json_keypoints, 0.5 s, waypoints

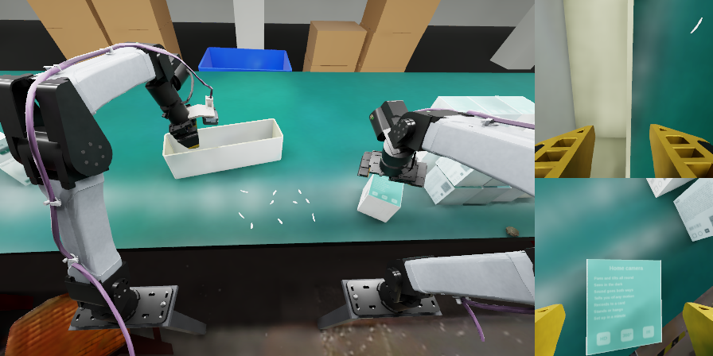R 270 -360 130, 29 -42 -86, -49 -84 24, 93. L 414 197 150, 9 -21 -97, -97 -25 -3, 41. Camera -83 -2 546, 65 -4 -76, -3 -100 2
{"right": {"points": [234.4, -309.3, 233.0, 297.5, -312.9, 116.4, 242.0, -407.3, 144.0]}, "left": {"points": [403.7, 222.3, 266.6, 384.7, 189.2, 148.7, 444.0, 204.8, 150.8]}}

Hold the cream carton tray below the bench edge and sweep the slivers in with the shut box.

{"right": {"points": [233.7, -309.9, 231.5, 296.5, -316.0, 114.8, 239.8, -409.3, 143.9]}, "left": {"points": [402.8, 220.6, 261.8, 380.2, 185.2, 145.4, 438.8, 199.7, 145.3]}}
